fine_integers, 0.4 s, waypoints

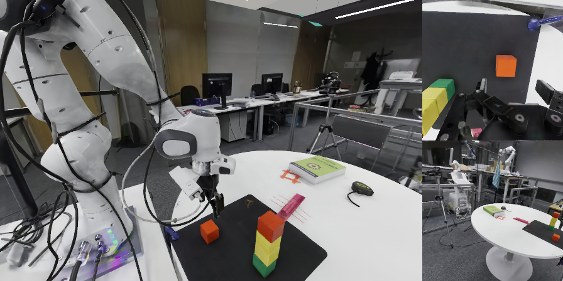R 315 -165 133, 1 1 -100, -9 100 1, 86. Camera 113 -578 575, 43 82 -37, 88 -48 -3
31493,-16487,13343,-1435,31305,134,8585

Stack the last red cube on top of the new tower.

31028,-15752,9249,-1136,31441,18,8621
